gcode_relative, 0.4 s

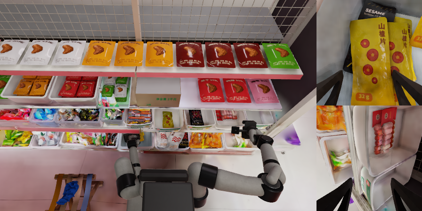R 383 -508 414, 62 0 -79, 79 0 62, 59. L 469 244 62, 63 15 -76, 26 -97 2, 76. Camera -156 21 1486, 54 1 -84, 3 -100 1

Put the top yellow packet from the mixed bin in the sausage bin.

T1 G91 G1 X0.0 Y0.0 Z0.0 A0.0 B0.0 C0.0 S60.4
T2 G91 G1 X0.8 Y-2.7 Z-22.0 A-6.5 B-0.2 C-0.6 S76.7
